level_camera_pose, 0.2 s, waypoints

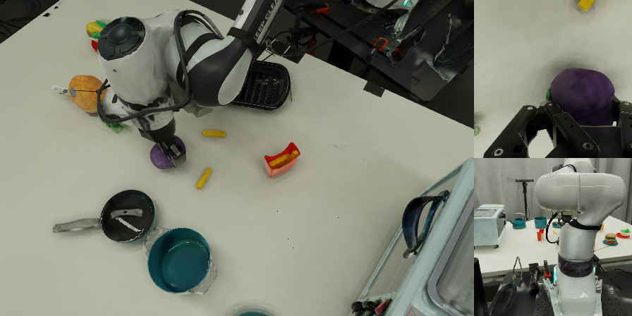R -163 645 339, -1 100 1, 64 1 -77, 56. Camera 665, -1 89 45, 100 1 0
R459661335499600501564501423056

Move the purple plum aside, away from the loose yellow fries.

R460661335500600500564500423016
